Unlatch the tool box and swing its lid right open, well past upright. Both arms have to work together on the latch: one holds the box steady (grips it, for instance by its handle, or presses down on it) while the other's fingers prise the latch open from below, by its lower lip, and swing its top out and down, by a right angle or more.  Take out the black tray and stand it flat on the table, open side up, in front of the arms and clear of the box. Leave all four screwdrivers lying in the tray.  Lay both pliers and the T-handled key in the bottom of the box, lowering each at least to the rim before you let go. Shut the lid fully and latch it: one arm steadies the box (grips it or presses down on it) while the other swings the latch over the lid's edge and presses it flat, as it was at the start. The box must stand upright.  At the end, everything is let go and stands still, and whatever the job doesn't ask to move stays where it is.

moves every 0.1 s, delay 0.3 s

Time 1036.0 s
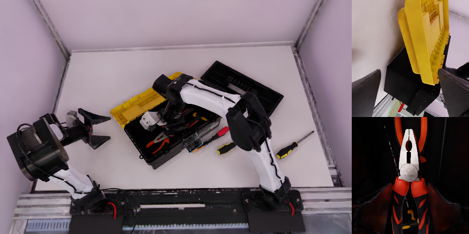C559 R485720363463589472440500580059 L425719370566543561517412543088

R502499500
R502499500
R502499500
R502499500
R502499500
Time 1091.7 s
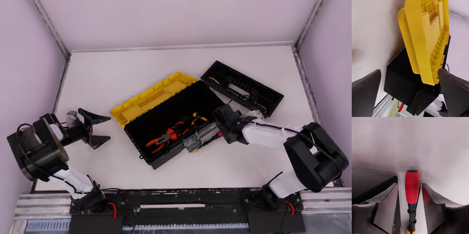C559 R541731371517580558554542427040 L425719370566543561517412543088

R501502499
R501502499
R501502499
R501502499
R501502499
R501502499
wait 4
R502500501
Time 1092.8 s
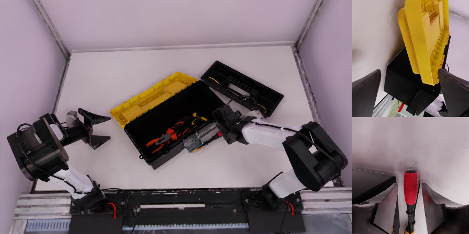C559 R541731371517580558554541427040 L425719370566543561517412543088

R503500502
R504500503500500500494
R504500503500499500494
R503501503500499500492
R502502504
R500502503
R500501503
R500502503500499501468
R500502503500499501468
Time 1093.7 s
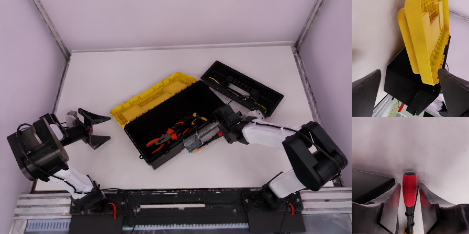C559 R541732371517580558554541427031 L425719370566543561517412543088

R500502503500499501478
R500503501499499500478
R501503501499499500478
R501503500
R501503500
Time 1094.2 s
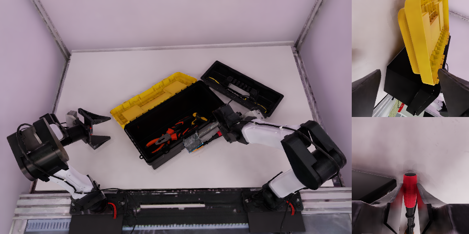C559 R541732372517579559554542427022 L425719370566543561517412543088

R501503499
R501503499
R501503499
R501503499
R501502499
R501503499
R501502499
R501503499
R501503499
R501502499
R502503499
R502502499
R502503498
R501503498
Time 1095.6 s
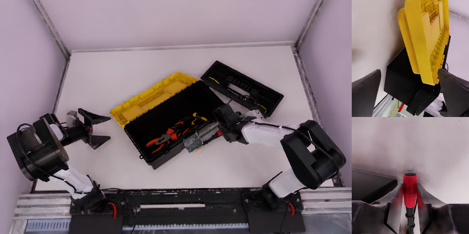C559 R541732373517579559554543428022 L425719370566543561517412543088

R501502498
R501502498
R501502498
R501502498
R501502498
R501502498
R501502498
R500502498
R500502498
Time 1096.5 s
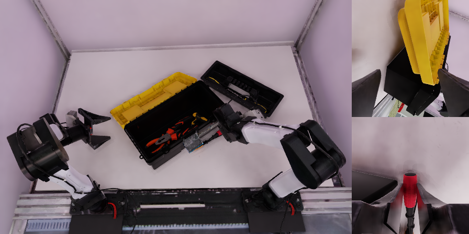C559 R541732373517579559555542428022 L425719370566543561517412543088

R499502497
R499502497
R502501494
R504499491
R507499486
R511498481
R516495479
R519492479
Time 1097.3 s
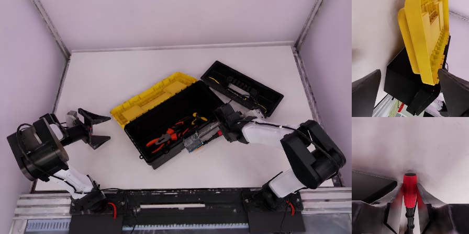C559 R542732372517579559554543428022 L425719370566543561517412543088

R525481487
R529470495
R528460505500498500490
R524454510501495500490
R509452515500486497490
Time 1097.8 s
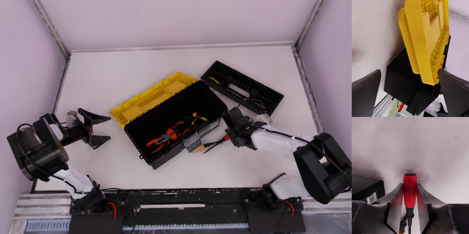C559 R552729367519580556553540425022 L425719370566543561517412543088

R499453518500479494490
R491457519499474492490
R488459519499472490490
R488462520498472489490
R488462520499472489490
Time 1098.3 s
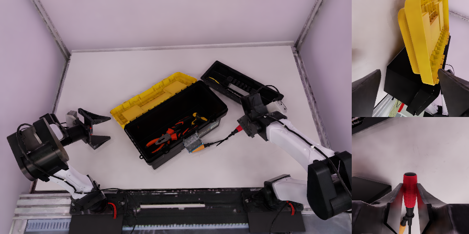C559 R557715373515581557566535434022 L425719370566543561517412543088

R489461521500473489490
R491460521501473489490
R492460520501473489490
R492459520501472490490
R492460520502472489490
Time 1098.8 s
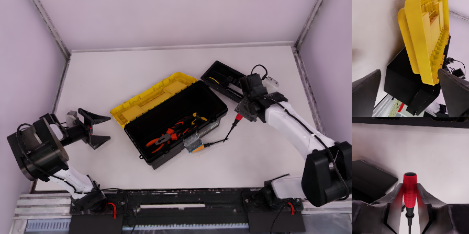C559 R553705380508581558588522457022 L425719370566543561517412543088

R492460520502472489490
R492463521503472489490
R493465523503473489490
R493472527504473489490
R492476531504473489490
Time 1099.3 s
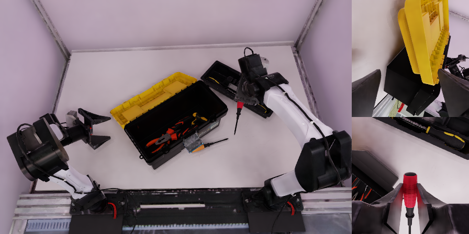C559 R551695387502581558598510484022 L425719370566543561517412543088

R491482536505473489490
R490485540505473489490
R490487543507473489490
R489487545508473489490
R489487547509473489490
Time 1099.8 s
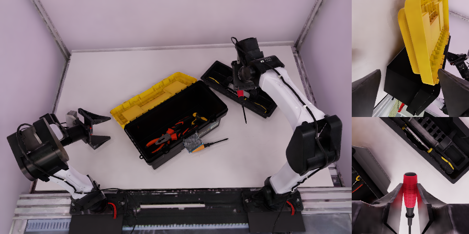C559 R550692397496582557599495514022 L425719370566543561517412543088

R488486551511473490490
R488486553512473490490
R488487553512473490490
R488488554513473490490
R487488554514473491490
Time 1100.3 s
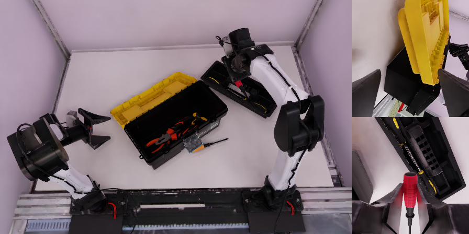C559 R548697412492584554586479546022 L425719370566543561517412543088

R487490553514473491490
R487490553514473491490
R485493555514478494490
R484494553513483498490
R484494548512488502490
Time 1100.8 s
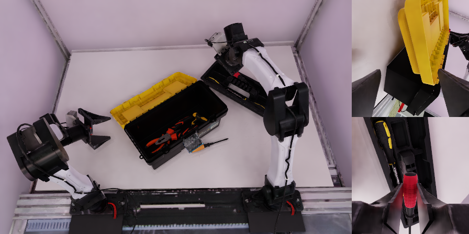C559 R546703426487583554567467566022 L425719370566543561517412543088

R486488537511492504490
R487487530511494505490
R487484527511496505490
R486485527511497506490
R486486527510498506490
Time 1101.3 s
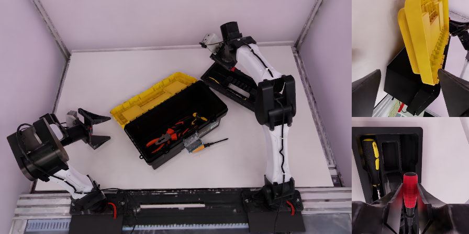C559 R544711437483583554555463574022 L425719370566543561517412543088

R487487524510498506490
R488484522510498506490
R489481522510499506490
R489481521510499506490
R489484521509499505490
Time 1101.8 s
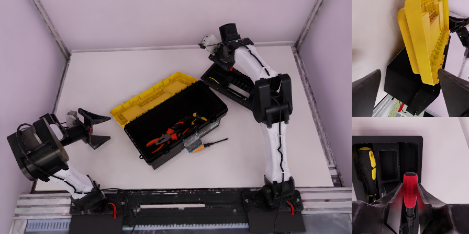C559 R543715441481582554555463575022 L425719370566543561517412543088

R489483520509499505490
R489480518509499505490
R489476517509499505490
R490473516510499505490
R490473516510499505490
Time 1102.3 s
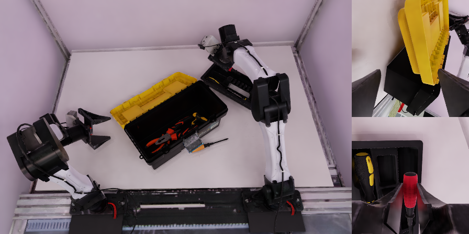C559 R542718443481582554555463575022 L425719370566543561517412543088

R490475515509499505490
R490475514509499505490
R490475514509499505490
R490475514509499505490
R490475514508499505490
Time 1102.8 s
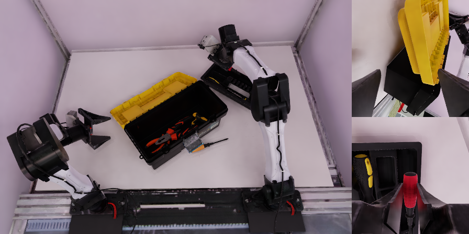C559 R542717444481581555555462575022 L425719370566543561517412543088

R490475514508499505490
R491477513508499505490
R492482510507499504490
R493484508506499503490
R494485507505500503490
R494486506505500503490
R494486506504500503490
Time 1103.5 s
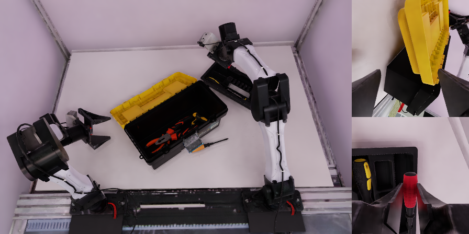C559 R541715446479579558555461574022 L425719370566543561517412543088

R494486506504500503490
R494486506504500503490
R494486506504500503490
R494486506504499503490
R495486506504500503490
R495488505504500502490
R496490504503500502490
R497490504503500502490
R496490504503500502490
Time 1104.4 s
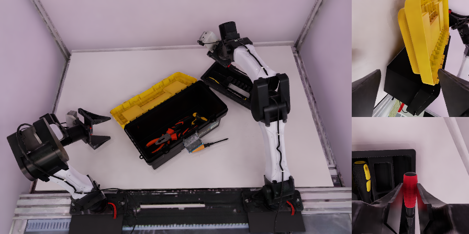C559 R541714446478578558555460574022 L425719370566543561517412543088

R498499506498500501490
R500506508493501500490
R501509507492501499490
R504520497489501498490
R506526488487501498490
R505521489489501498490
R503513493493501499490
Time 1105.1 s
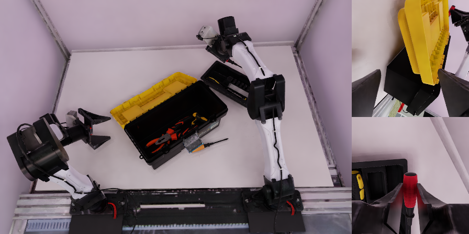C559 R540715451478580556555462575022 L425719370566543561517412543088

R502510493495501500490
R502509493496501500490
R501510495
R501513495
R502514495
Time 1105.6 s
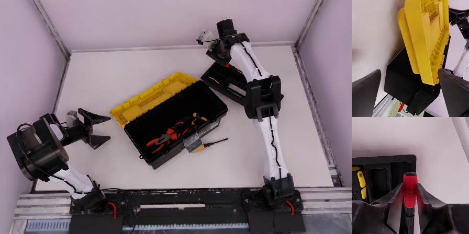C559 R541719450479583552555466576022 L425719370566543561517412543088

R501511496
R501506498
R500503500
R500503499
R501503499
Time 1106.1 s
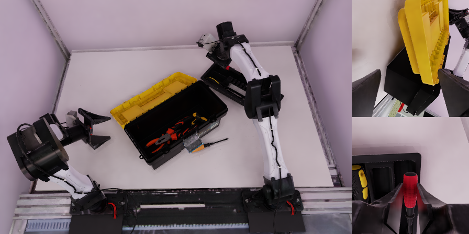C559 R541722449480584550554467577022 L425719370566543561517412543088

R501502499
R501502499
R501502499
R500502499
R500502499
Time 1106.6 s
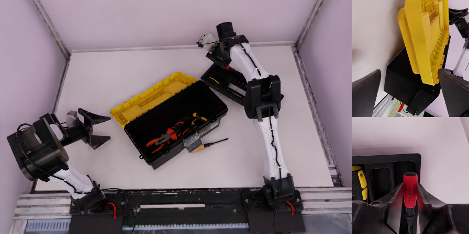C559 R541722449480584550555467577022 L425719370566543561517412543088

hold
R500502499
hold
R500502499
R500502499
hold
hold
R500498500
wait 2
R500498500
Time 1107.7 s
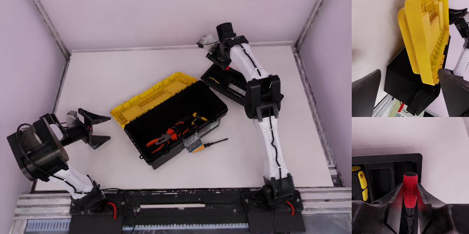C559 R541723449480584550555468577022 L425719370566543561517412543088

R500497500
R500497500
R500497500
R500497500
R500496500
R500496500
R498496499
R498495498
R498495498501499500514
R497493499502499500509
R497487501503499500508
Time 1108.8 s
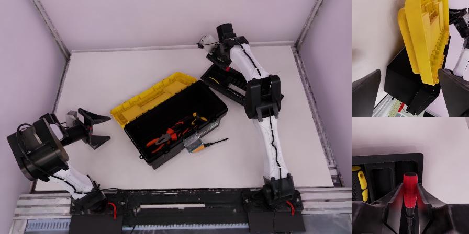C559 R541725448480585548555469577022 L425719370566543561517412543088

R497485502503499501500
R497483502503499500500
R497483502503499500500
R497483502503499500500
R497483502503499500500
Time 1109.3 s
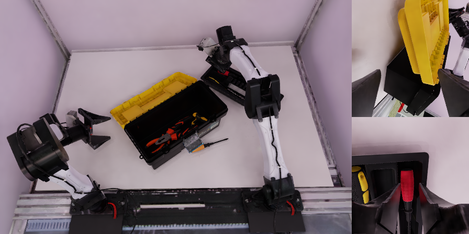C559 R541727448480586548555470577031 L425719370566543561517412543088

R497467502506499501500
R497451502508499501500
R496438497512502504500
R494429491516503506500
R492436479511509510500
R490446476506515514500
R487459473501519517505
R484476465494521518505
R483485456490521518500
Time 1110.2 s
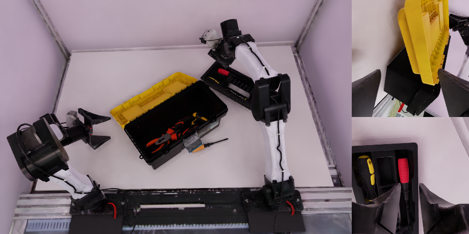C559 R542704442477577559565467568031 L425719370566543561517412543088

R483482454490521518500
R485480449489522518500
R487479448489522518500
R488481448489523518500
R488485447488523517500
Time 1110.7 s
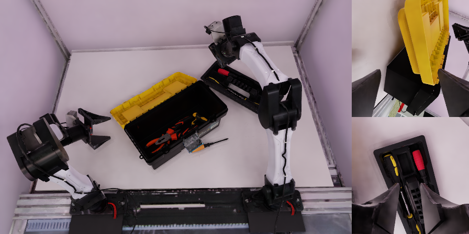C559 R538698430476577559583485553035 L425719370566543561517412543088

R488491446487522516500
R488495445486522516500
R491499457488517511500
R492501457488516511500
R491503456488516510500
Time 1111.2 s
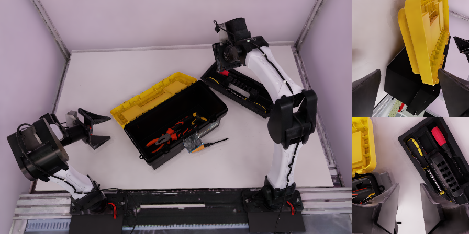C559 R534689413474578557595509531035 L425719370566543561517412543088

R493508458488514508500
R492505454488515509500
R493504454488516510500
R495507459488515508500
R495508456487516508500
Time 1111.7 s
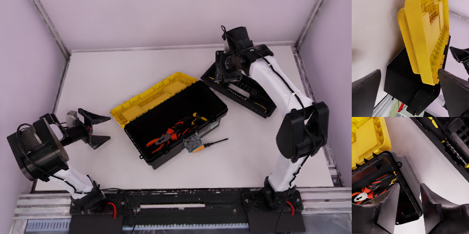C559 R531688398473580553596525510035 L425719370566543561517412543088

R495509454487517509500
R497513459487514507500
R498512455487516507500
R498511456487517507500
R499514461487514505500
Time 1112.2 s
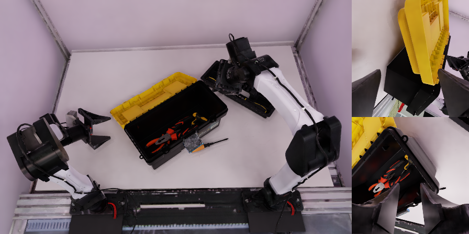C559 R530688385473583549593536491035 L425719370566543561517412543088

R501515458486516506500
R502516457486518507500
R503518462487515505500
R503518459486517505500
R503518459485519505500
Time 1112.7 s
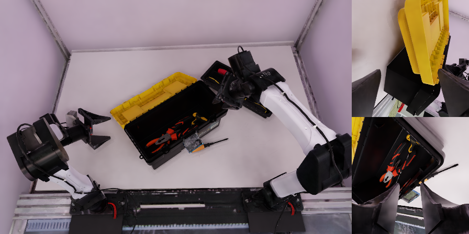C559 R530689372472584546585544471035 L425719370566543561517412543088

R504521465486515503500
R503526466485517503500
R501530471485519504500
R496544474484522505500
R491550481484524506500
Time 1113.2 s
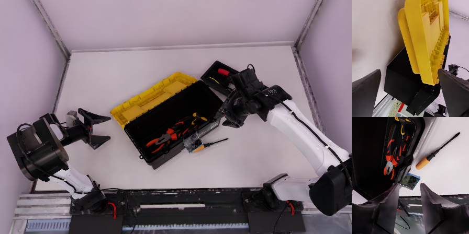C559 R531693359472587540572547449035 L425719370566543561517412543088

R492537492489519504500
R491534499492519504500
R492532502494518504500
R493537499493517503500
R496531499493513500500
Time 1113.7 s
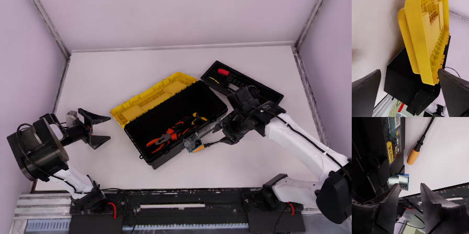C559 R528705352473590533555543428035 L425719370566543561517412543088

R497526501495511500500
R498524501495510499500
R500527497495509498500
R501526496495508497500
R502524496495507497500
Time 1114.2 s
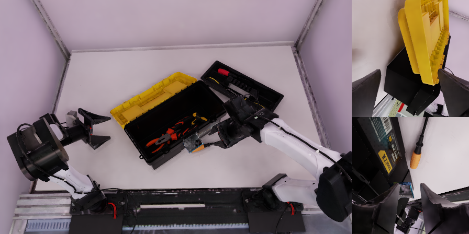C559 R526712352472590532542542419035 L425719370566543561517412543088

R503523497496507497500
R503524496495506496500
R503524495495506496500
R504522495496504495500
R505519496497503495500
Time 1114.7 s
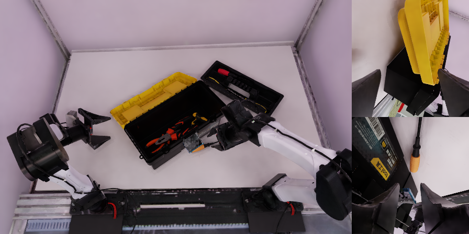C559 R525716351472591531534540415035 L425719370566543561517412543088

R506517497497502495500
R506515497497501495500
R506516496497501494500
R507516495497501494500
R507516495497501494500
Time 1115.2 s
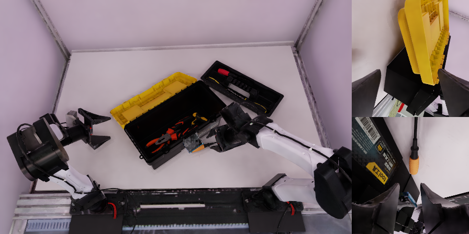C559 R524717352471591531531539413035 L425719370566543561517412543088

R507516495497500494500
R507516495497500494500
R507516495497500494500
R507516494497500494500
R507516494497500493500
R507516494497500493500
R507516494497500494500
R507516495497500494500
R507516495497500494500
R507515495497500494500
R507515495497500494500
R507515495497500494500
R507516495497500494500
R507516495497500494500
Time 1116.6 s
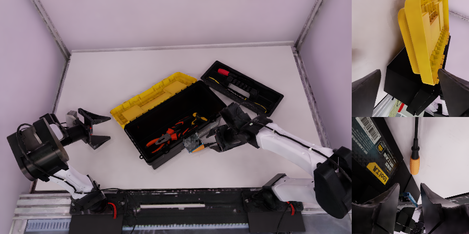C559 R524718352471591531530539413035 L425719370566543561517412543088

R507514495497500494500
R506511496498500495500
R505510496498500495500
R505510496498500495500
R505510496498500495500
R501517499498500496500
R497524502498500496500
R494530504498500496500
R493530504498500496500
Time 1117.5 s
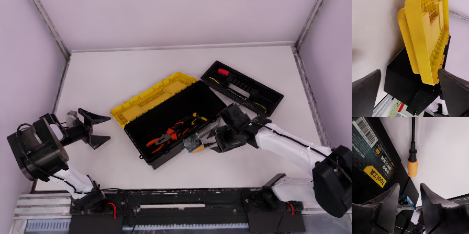C559 R524719351473591531531538413035 L425719370566543561517412543088

R494523505500500497500
R496519506
R499517505
R501518503500501497500
R502518502499501497500
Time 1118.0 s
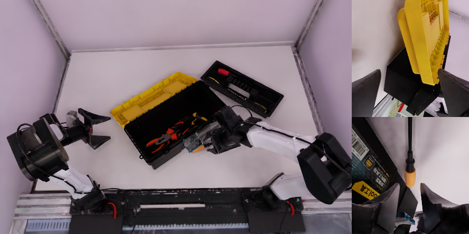C559 R521727353474592529532536412035 L425719370566543561517412543088

R503518501499501497500
R503518501499500496500
R504517500499500496500
R504514500499500496500
R505511499499500497500
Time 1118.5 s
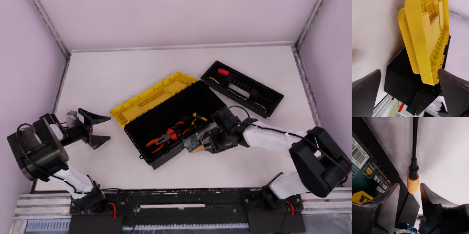C559 R520730355474592529531537412035 L425719370566543561517412543088

R505510498499500497500
R506510497499500496500
R506510496498500496500
R506510496498500496500
R507510496498501496500
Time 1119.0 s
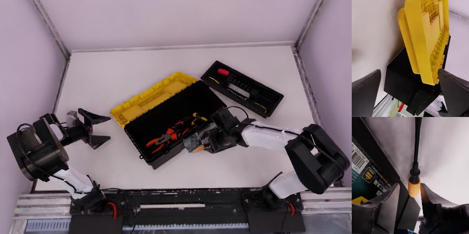C559 R519731356473592530531538413035 L425719370566543561517412543088

R506510496498500496500
R507510496498500496500
R507510496498500496500
R507510496498500496500
R506510496498500496500
R506510496498500496500
R506510496498500496500
R506510496498500496500
R506510496498500496500
R506509496498500496500
R505507497499500497500
R504504498
R503502498
R502501499
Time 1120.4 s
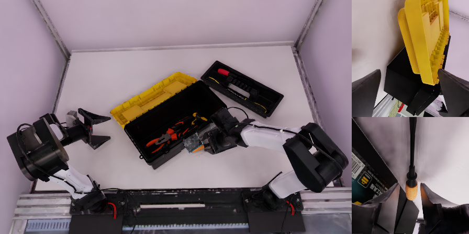C559 R520733355475593529532536412035 L425719370566543561517412543088

hold
hold
R501502500500500499486
R501503501500500499486
R501504501500500499476
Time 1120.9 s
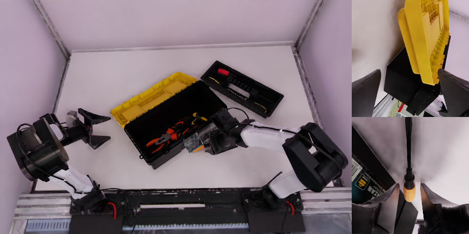C559 R521733355476593528532535412035 L425719370566543561517412543088

R500505502500500499486
R500503501500500500481
R500503500500500499482
R501503499500500499483
R501503499500500499483
